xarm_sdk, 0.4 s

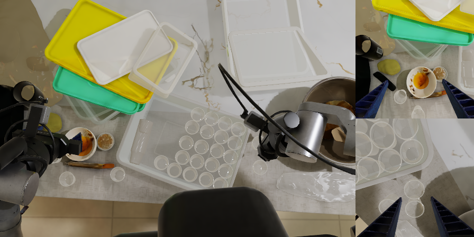R 286 -250 68, 11 13 -99, 76 -65 0, 58. L 346 324 174, 55 -14 -82, -26 -97 -1, 103. Camera 140 23 1068, 23 -2 -97, -8 -100 0
right.set_servo_cartesian([286.4, -250.4, 67.9, 179.9, -9.9, 49.6])
right.set_gripper_position(473)
left.set_servo_cartesian([345.7, 323.6, 174.1, -179.2, -34.7, -15.3])
left.set_gripper_position(850)

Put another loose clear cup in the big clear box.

right.set_servo_cartesian([289.6, -241.0, 38.6, 179.9, -9.9, 49.7])
right.set_gripper_position(475)
